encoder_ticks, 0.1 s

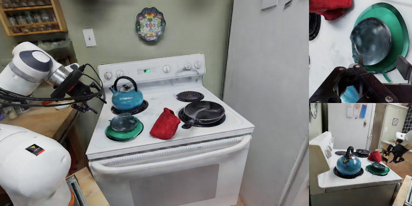R joints 22 -47 41 -159 -12 127 -11, 271 240 150, 54 -29 -79, -77 22 -60, 57. Camera 73 -405 443, 56 71 -43, 76 -65 -9
2296,1515,2511,234,1917,3491,1918,57

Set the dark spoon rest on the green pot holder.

2318,1497,2483,255,1933,3438,1877,88
